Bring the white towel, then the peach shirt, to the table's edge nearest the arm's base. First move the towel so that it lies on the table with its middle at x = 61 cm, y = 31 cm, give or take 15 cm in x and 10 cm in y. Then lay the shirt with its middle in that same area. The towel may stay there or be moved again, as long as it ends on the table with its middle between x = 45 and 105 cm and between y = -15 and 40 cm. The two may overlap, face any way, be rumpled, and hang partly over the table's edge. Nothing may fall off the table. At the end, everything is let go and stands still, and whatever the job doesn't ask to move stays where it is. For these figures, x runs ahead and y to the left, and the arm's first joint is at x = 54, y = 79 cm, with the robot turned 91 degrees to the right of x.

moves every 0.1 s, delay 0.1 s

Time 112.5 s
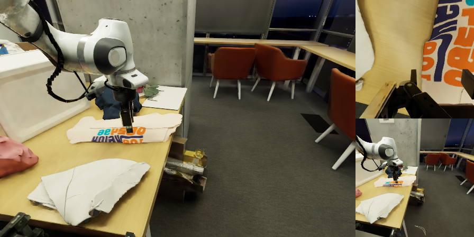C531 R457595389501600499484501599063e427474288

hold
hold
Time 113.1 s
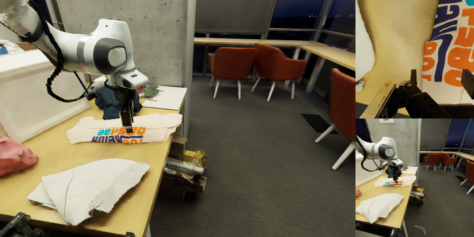C531 R456596388500600498486502599063e426474288

R497528500502507500500
R497528503503507500500
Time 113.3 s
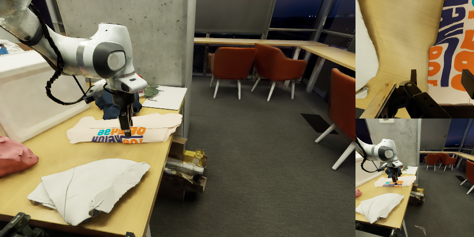C531 R456599386500600497489503599063e426475288

R498526505503506500500
R498524506503504500500
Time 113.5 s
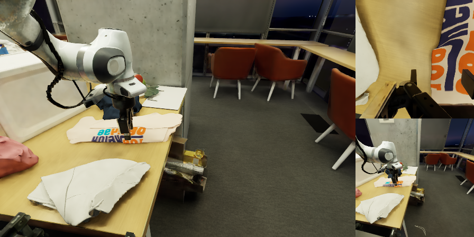C531 R455602386500600497492503600063e426476289

R498521508503503501500
R499518509503502501500
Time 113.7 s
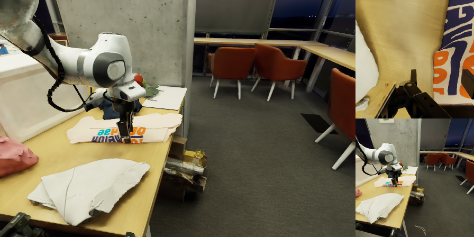C531 R455605385501600497493503600063e426477289

R499514510503502501500
R499514511503502501500
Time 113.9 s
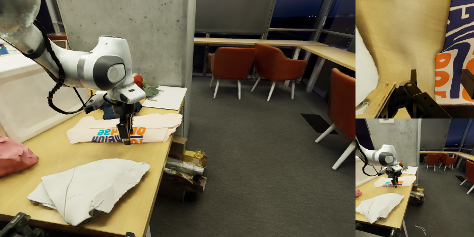C531 R455606385501600497493503600063e426477289

R499515511504502501500
R499515512504502501500
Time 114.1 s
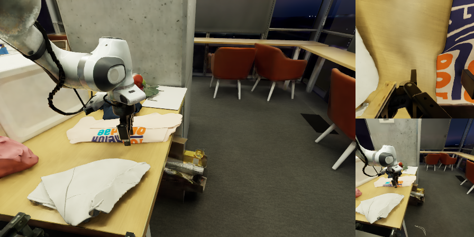C531 R455606385500600497493503600063e426478290

R500515512504501501500
R500513511503501501460
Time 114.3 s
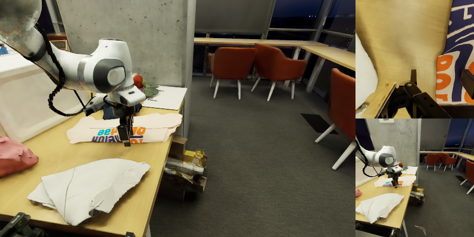C531 R455608385501600497493503600062e426478290

R500511512503501501460
R500509512503501501460
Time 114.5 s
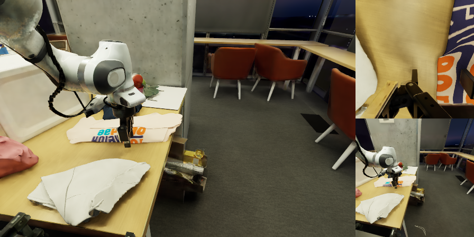C531 R455608384501600497493503600050e426479290

R500508513504501501460
R500508513504501501460
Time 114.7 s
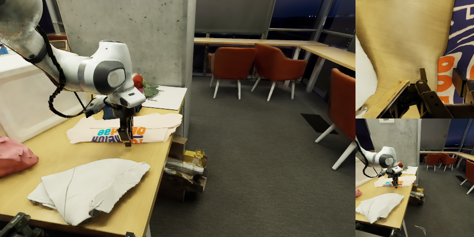C531 R455608385501600497493503600030e426479290

R500508512503501501469
R500508510502501501480
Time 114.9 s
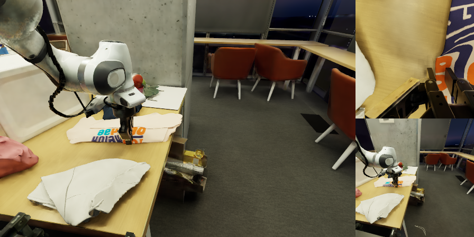C531 R455608386500600498494502600010e426479290

R501508507502500500490
R501507504501500500490
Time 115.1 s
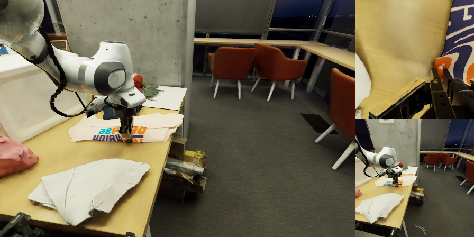C531 R455609387500600499495501600010e426480291

R501506502501499500490
R501505502
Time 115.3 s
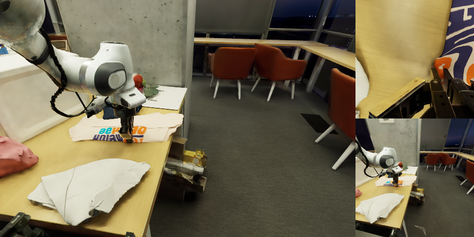C531 R455609387500600499495501600010e426480291

R501505501
R501505501
R501505501
R501505501
R501505501
R501505501
R501505501
R501505501
R501505501
R501505501
R501505501
R501495500
R501485498
R500469496
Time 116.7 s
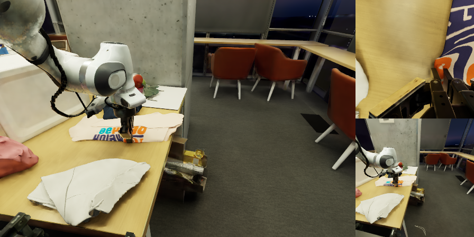C531 R455609388500600500495500600010e426480291

R500453493
R499436488
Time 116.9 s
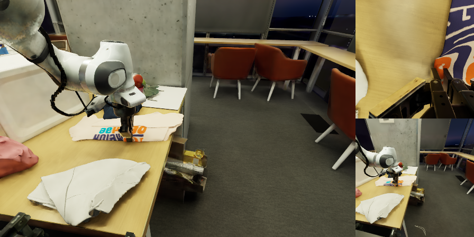C531 R455604390499600502495498600009e426478290

R499424479
R496424461497499499490
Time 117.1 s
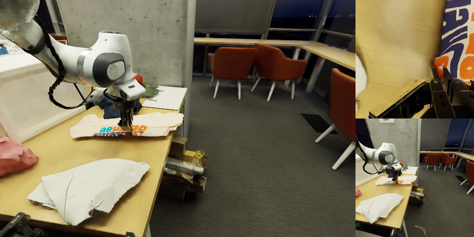C531 R454597391499600503495497600009e426474288

R494430446496499499490
R489451427495507499490
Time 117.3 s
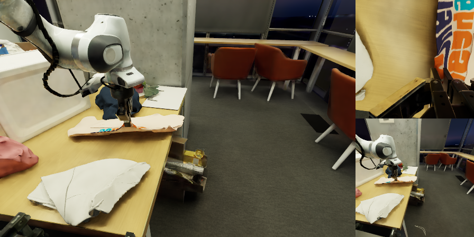C531 R454587388499600504495496600009e425467284

R485470414495515500490
R481484406496523500490
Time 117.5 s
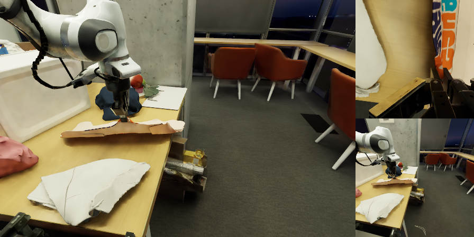C531 R453582381499600502501498600009e423460278

R480492406497527499490
R477495407498530499490
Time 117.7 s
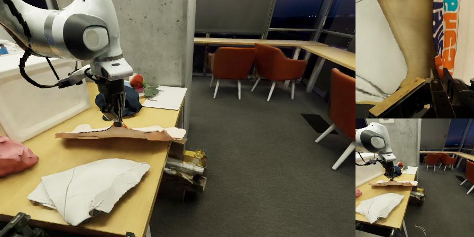C531 R450582370499600501514499599009e421454273

R475495408499531499490
R475494410500531499490
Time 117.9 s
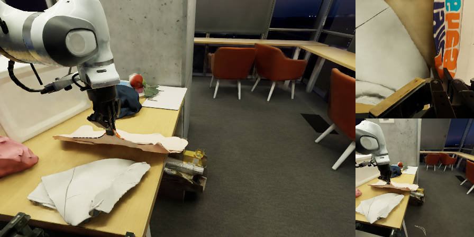C531 R447583360500600500530500595009e420449267

R474494411500532500490
R476496413500531501490
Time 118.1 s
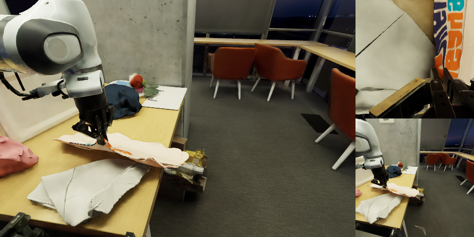C531 R443584349501600500545500589009e419444261

R477498416500530501491
R481501424501521502491
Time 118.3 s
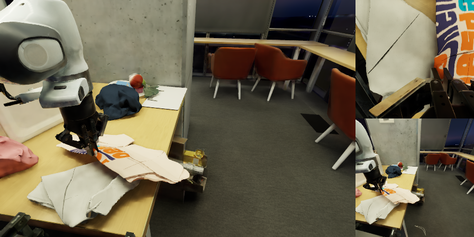C531 R440585337502600499561499579009e419440254

R482502432501512502491
R486502445501505502491
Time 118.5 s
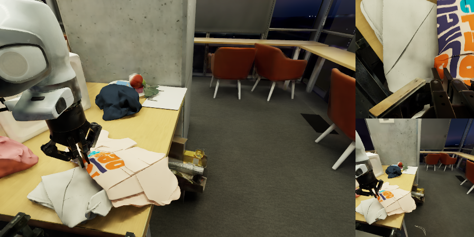C531 R438586331502600499565499576009e420438251

R488501455
R491498468
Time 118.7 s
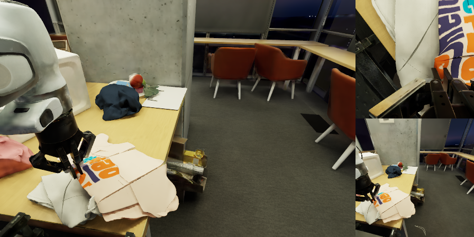C531 R437587324501600500567499575009e422437247

R492496478
R494495484
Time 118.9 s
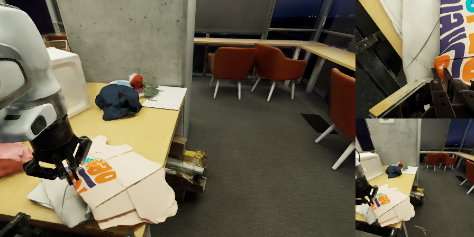C531 R437587323501600500567499575009e422436247

R495495487
R495495488
